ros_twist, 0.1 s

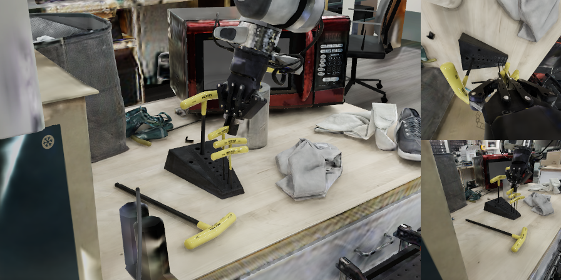R 481 155 137, -1 34 -94, -100 -5 -1, 12. Camera -276 772 533, 74 -55 -40, -60 -80 0

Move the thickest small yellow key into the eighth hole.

twist: {linear: {x: 0.005, y: -0.001, z: -0.027}, angular: {x: 0.01, y: 0.05, z: -0.02}}
gripper: {position: 0.000}
